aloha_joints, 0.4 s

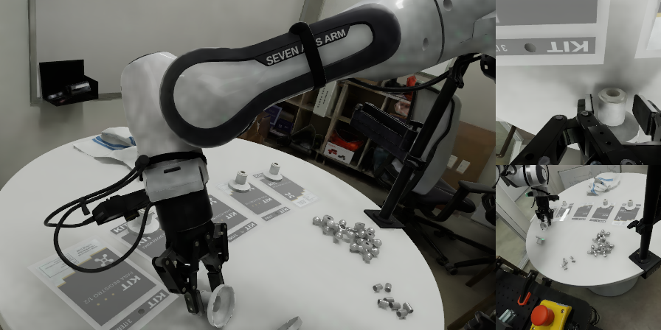R joints -18 83 45 -67 -43 98 -151, 552 141 21, -54 0 -84, 2 -100 -1, 45. Camera 380 460 403, 43 -81 -41, -80 -55 25
[-0.312, 1.450, 0.790, -1.166, -0.745, 1.718, -2.637, 0.52]

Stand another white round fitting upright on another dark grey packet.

[-0.312, 1.450, 0.791, -1.167, -0.745, 1.719, -2.636, 0.06]
